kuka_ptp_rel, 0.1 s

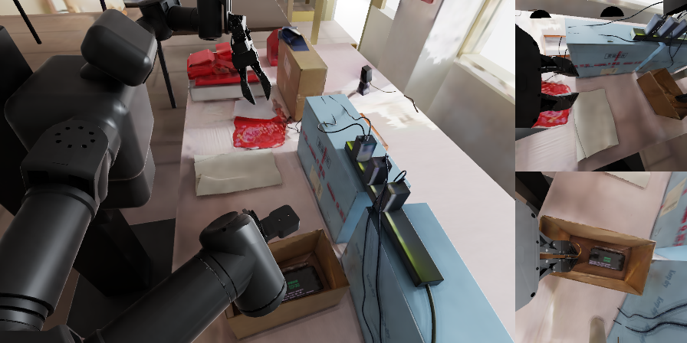R joints -72 -96 74 -130 -137 67 -47, 283 -346 137, 13 4 -99, 33 -94 0, 6. L joints -110 85 -92 -135 24 38 -67, 399 230 280, 30 -34 -89, -92 14 -37, 43. Camera 242 -593 788, 12 68 -72, 98 -17 0

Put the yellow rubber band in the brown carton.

R: PTP_REL {A1 0.36, A2 0.08, A3 0.66, A4 -0.20, A5 1.37, A6 -0.80, A7 0.76}
R: GRIP(0.0)
L: GRIP(43.6)
